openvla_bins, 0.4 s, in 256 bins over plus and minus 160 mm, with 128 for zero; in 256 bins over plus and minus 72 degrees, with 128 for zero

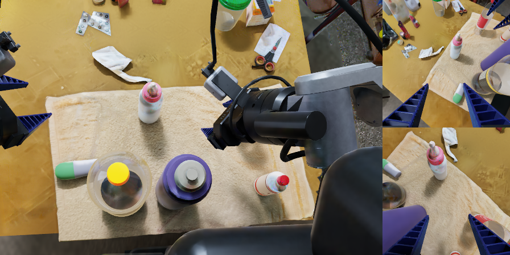R 49 -22 694, -50 -6 87, 63 -72 31, 72. L -247 -44 530, 40 -20 90, 63 77 -11, 63. Camera 860, 16 -27 -95

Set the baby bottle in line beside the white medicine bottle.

75 92 124 143 106 111 179 128 128 128 128 128 128 155
